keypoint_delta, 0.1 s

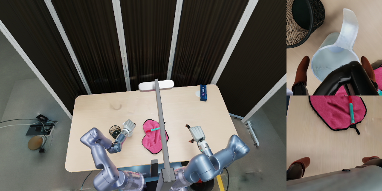R 299 1215 496, -45 86 25, -16 -35 92, 94, tips -9 77 137, -12 157 142, -21 86 87, -36 86 75, -51 88 65. L -154 1314 576, -2 100 -5, 60 5 80, 94, tips 33 70 133, 46 151 137, 39 78 83, 51 81 67, 66 79 55. Camera 1397, -2 82 57, 100 3 0

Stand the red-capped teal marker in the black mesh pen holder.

R500500500501501496499498504t500500500i500500500 L501495499502501504496500496t500500500
